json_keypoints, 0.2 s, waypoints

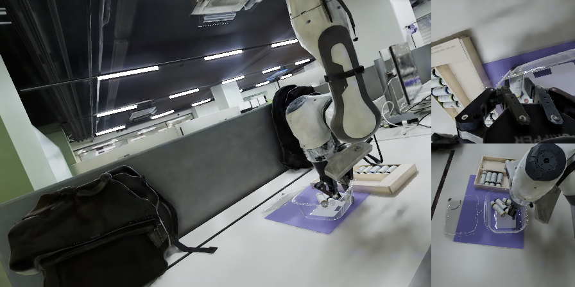R 489 -53 30, 10 -32 -94, 38 89 -27, 29. Camera 70 572 362, 85 -52 -5, -50 -79 -37
{"arm": {"points": [477.6, -14.3, 143.1, 480.1, -74.8, 36.7, 498.4, -31.6, 23.7]}}

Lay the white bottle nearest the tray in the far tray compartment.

{"arm": {"points": [480.0, -14.3, 141.7, 481.5, -72.5, 34.3, 499.6, -32.5, 22.5]}}
